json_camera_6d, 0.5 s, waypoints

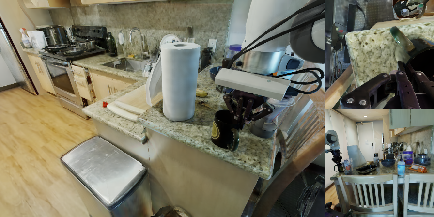R 233 47 469, 3 85 52, -73 -34 59, 6. Camera 383, -2 -85 -53
{"arm": {"position": [0.233, 0.047, 0.469], "rotation": [-0.682, 0.396, -0.614, -0.730, -0.337, 0.594], "gripper": 0.006}}

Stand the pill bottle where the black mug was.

{"arm": {"position": [0.236, 0.045, 0.469], "rotation": [-0.689, 0.398, -0.605, -0.724, -0.349, 0.595], "gripper": 0.045}}
